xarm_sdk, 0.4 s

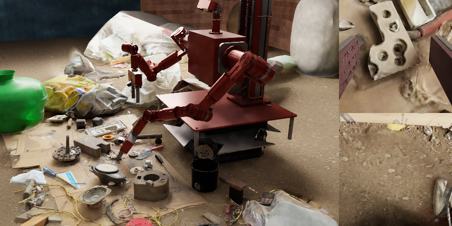R 316 -405 212, 1 3 -100, 0 -100 -3, 94. L 507 -58 21, 42 -38 -83, -51 -85 13, 51. Camera 866 1674 898, -33 -88 -34, -94 35 0
right.set_servo_cartesian([316.4, -405.5, 212.4, -178.5, -0.6, -0.1])
right.set_gripper_position(850)
left.set_servo_cartesian([506.8, -58.4, 21.2, 171.2, -33.2, -26.4])
left.set_gripper_position(458)

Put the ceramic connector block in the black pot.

left.set_servo_cartesian([504.8, -56.2, 21.2, 171.4, -32.8, -26.3])
left.set_gripper_position(460)
